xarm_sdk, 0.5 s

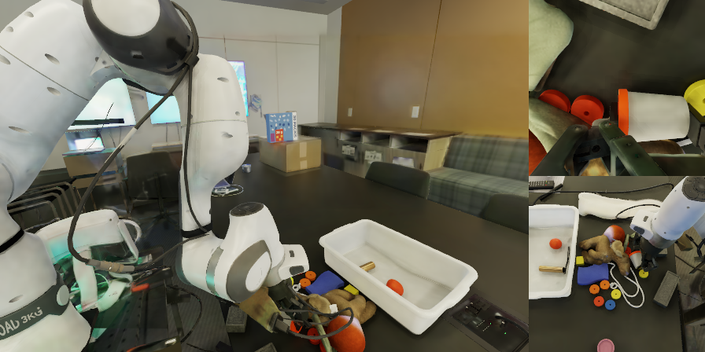R 482 -65 29, 24 -3 -97, -37 92 -12, 56. Camera 277 -432 553, 38 88 -30, 91 -41 -5
arm.set_servo_cartesian([482.1, -64.9, 29.0, -173.1, 12.0, -156.8])
arm.set_gripper_position(568)

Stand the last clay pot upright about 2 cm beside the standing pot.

arm.set_servo_cartesian([462.6, -2.2, 78.1, -172.5, 12.1, -155.2])
arm.set_gripper_position(157)
